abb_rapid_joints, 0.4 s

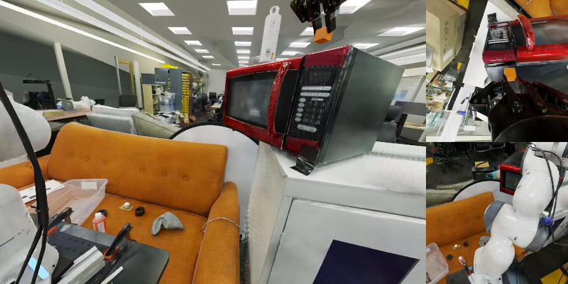R joints -104 15 54 -70 -17 111 4, 356 -623 971, 25 -47 -85, 84 54 -5, 25. Camera -120 -463 817, 92 18 -34, 22 -97 7
MoveAbsJ [-103.5,15.2,54.2,-70.3,-17.4,111.2,3.5], vmax, fine, tool0;
g_MoveTo 24.8;

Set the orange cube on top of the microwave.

MoveAbsJ [-93.0,26.0,51.2,-59.0,-23.8,107.9,6.0], vmax, fine, tool0;
g_MoveTo 0.0;
